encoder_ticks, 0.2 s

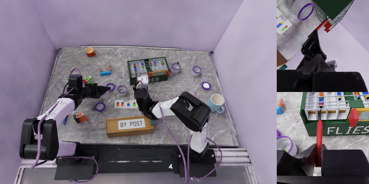R joints 49 111 49 45 41 12, 383 -13 95, 96 13 -23, 13 -99 -1, 12. L joints -4 77 38 -3 33 -98, 332 159 161, 59 -59 -55, 71 6 70, 0. Camera -164 16 965, 51 -3 -86, -1 -100 2
2611,3316,2604,2562,2514,2187,12,2000,2921,2486,2017,2421,935,0

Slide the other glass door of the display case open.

2609,3321,2610,2561,2516,2187,0,2000,2921,2486,2017,2421,935,0
